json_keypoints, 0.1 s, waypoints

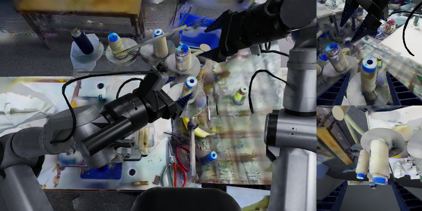R 565 -114 406, 30 54 -78, -95 25 -20, 80. L 412 -39 413, 60 -72 -35, -76 -65 5, 68. Camera 150 -1 938, 36 5 -93, 2 -100 -4
{"right": {"points": [528.1, -179.6, 499.4, 612.0, -126.7, 415.4, 517.3, -102.1, 395.7]}, "left": {"points": [339.8, 47.6, 454.3, 378.8, -67.5, 414.9, 445.3, -10.0, 410.9]}}

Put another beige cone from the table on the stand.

{"right": {"points": [512.7, -172.8, 535.7, 592.5, -122.5, 446.4, 497.2, -99.4, 429.7]}, "left": {"points": [340.4, 33.1, 482.3, 387.3, -80.9, 447.4, 451.7, -19.0, 446.4]}}
